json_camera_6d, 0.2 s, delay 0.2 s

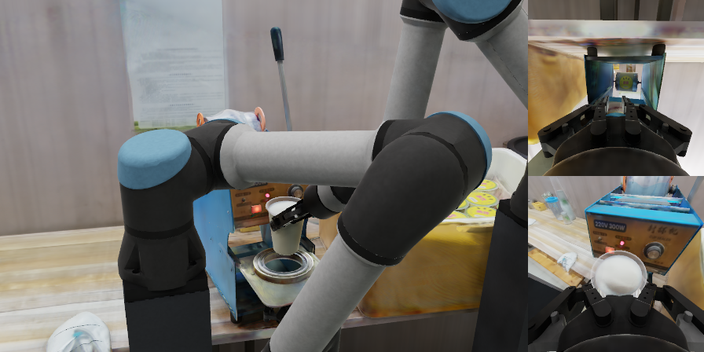R 52 91 1199, -50 38 78, 75 -25 61, 74. L 51 256 1271, -18 -41 89, -98 8 -17, 27. Camera 846, 0 -92 -39
{"right": {"position": [0.052, 0.091, 1.199], "rotation": [-0.425, -0.891, 0.156, 0.753, -0.253, 0.608], "gripper": 0.074}, "left": {"position": [0.051, 0.256, 1.271], "rotation": [-0.001, 0.909, 0.417, -0.983, 0.076, -0.166], "gripper": 0.027}}

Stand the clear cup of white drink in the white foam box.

{"right": {"position": [0.079, 0.025, 1.159], "rotation": [-0.610, -0.787, -0.094, 0.330, -0.360, 0.873], "gripper": 0.074}, "left": {"position": [0.074, 0.315, 1.177], "rotation": [-0.007, 0.906, 0.423, -0.984, 0.070, -0.167], "gripper": 0.085}}
